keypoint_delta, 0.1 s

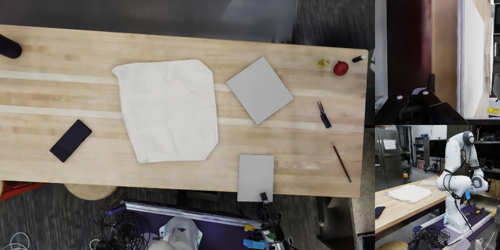R 311 935 -278, -22 37 90, 2 -92 39, 65. Camera 939, 3 100 0, 100 -3 0

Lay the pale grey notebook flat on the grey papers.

R501495499502485508500516494
